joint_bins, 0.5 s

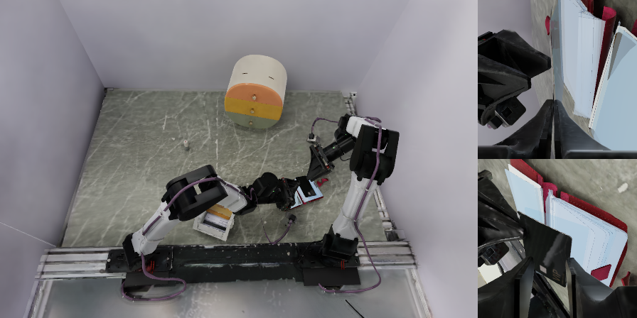R joints -14 127 87 -84 -41 -46, 277 -281 52, -24 74 -62, 21 -59 -78, 29. L joints -65 131 67 46 14 93, 245 -229 48, 18 -93 -31, -10 29 -95, 0. Camera -175 35 938, 51 -5 -86, -3 -100 4

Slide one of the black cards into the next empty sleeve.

124 134 136 123 131 122 90 128 125 129 124 128 128 0
